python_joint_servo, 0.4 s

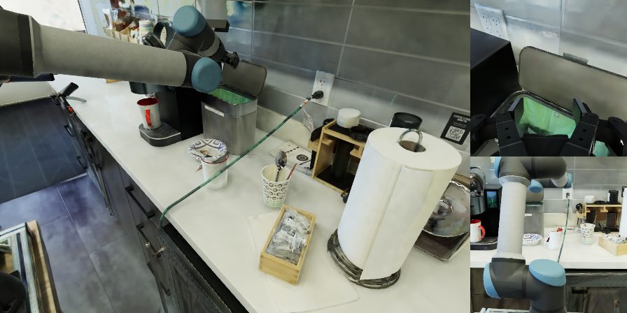R joints -186 -62 78 -157 -63 -21, 829 164 325, 73 38 -56, 47 -88 0, 59. Camera 225 -577 555, 55 63 -55, 75 -66 1
arm.servo_j([-3.243, -1.086, 1.365, -2.738, -1.096, -0.359])
arm.gripper.move(0.059)

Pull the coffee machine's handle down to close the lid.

arm.servo_j([-3.241, -1.086, 1.358, -2.733, -1.090, -0.348])
arm.gripper.move(0.060)
